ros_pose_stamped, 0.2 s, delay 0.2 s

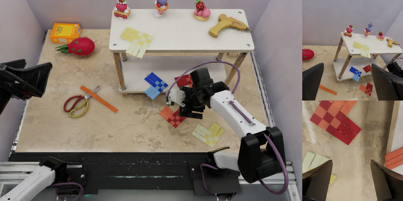R 247 -236 94, 26 29 -92, 97 -12 23, 71. L 176 222 521, 93 -36 9, -37 -86 34, 86. Camera -159 -32 956, 46 -4 -89, -6 -100 1
right_pose: {position: {x: 0.2471, y: -0.2358, z: 0.0942}, orientation: {x: -0.721, y: -0.665, z: -0.195, w: 0.020}}
right_gripper: {position: 0.0706}
left_pose: {position: {x: 0.1760, y: 0.2224, z: 0.5215}, orientation: {x: 0.673, y: -0.009, z: 0.692, w: 0.261}}
left_gripper: {position: 0.0860}

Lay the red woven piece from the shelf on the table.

right_pose: {position: {x: 0.2632, y: -0.2422, z: 0.1124}, orientation: {x: -0.816, y: -0.497, z: -0.295, w: 0.026}}
right_gripper: {position: 0.0711}
left_pose: {position: {x: 0.1760, y: 0.2224, z: 0.5215}, orientation: {x: 0.672, y: -0.009, z: 0.692, w: 0.261}}
